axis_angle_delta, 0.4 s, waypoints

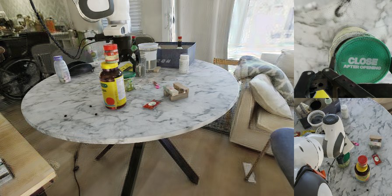R 553 -160 63, -1 -1 -100, 93 -36 -1, 85. Camera 92 -649 280, 69 57 -45, 61 -79 -6

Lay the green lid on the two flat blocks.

position: 0.1 -1.2 2.0; rotation: 0.46 -0.88 -0.08 0.1; gripper: 4.6
